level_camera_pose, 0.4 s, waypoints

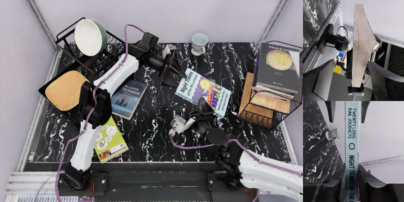R 170 727 416, -28 -1 96, 28 -96 7, 19. L 106 727 516, 92 27 -29, 31 -95 7, 62. Camera 975, -1 86 50, 100 1 0
R542682354472499596528404507019 L526682379592527471531405507062

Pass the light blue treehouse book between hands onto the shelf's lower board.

R542682354472499596528404507000 L508674382592526470527404497062
